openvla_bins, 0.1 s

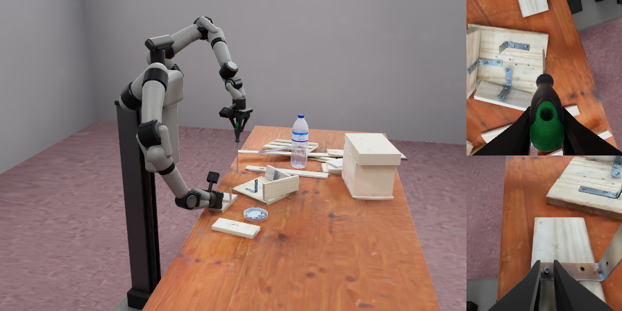R -61 177 1901, 35 4 94, 93 14 -35, 12. L 24 -113 1953, 0 94 34, -79 -21 58, 24. Camera 847, 0 -94 -34

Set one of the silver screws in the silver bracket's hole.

129 128 127 128 128 128 37 128 128 128 128 128 128 38
